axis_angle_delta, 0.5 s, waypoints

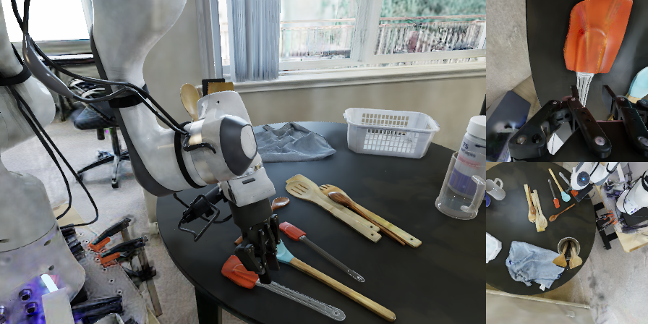R 331 -277 32, 3 -35 -94, 94 34 -10, 36. Camera 10 -572 495, 59 67 -46, 74 -67 -2

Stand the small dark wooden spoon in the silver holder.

position: 7.8 6.5 5.6; rotation: 0.27 0.36 0.89 36.4; gripper: 2.7
